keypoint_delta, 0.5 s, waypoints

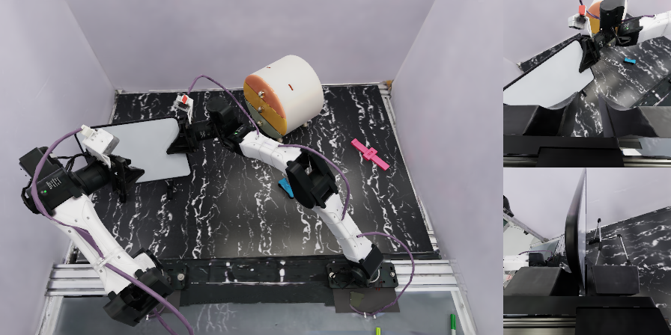R -251 764 522, -98 10 -15, -10 45 89, 3. L -298 646 389, 53 35 77, 82 0 -57, 43. Camera 955, -1 86 51, 100 1 0

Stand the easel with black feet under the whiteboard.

R496516500498502509499498501 L500500500504500497496500503
